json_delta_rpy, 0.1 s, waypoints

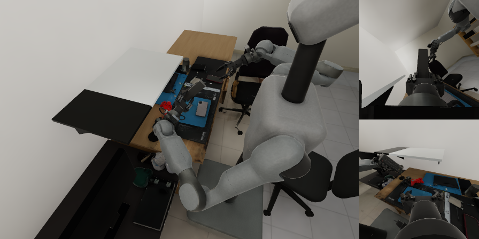R 304 -446 288, 75 32 -57, 40 -92 1, 89. L 421 -184 300, -21 -97 12, -82 10 -57, 50. Camera 229 561 963, 22 -61 -76, -94 -33 0

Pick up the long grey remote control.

{"right": {"position": {"x": 7.8, "y": 8.0, "z": 5.0}}, "left": {"position": {"x": 0.3, "y": -0.3, "z": 0.2}, "rotation": {"roll": -0.2, "pitch": 0.3, "yaw": 0.3}, "grip": 0.07}}
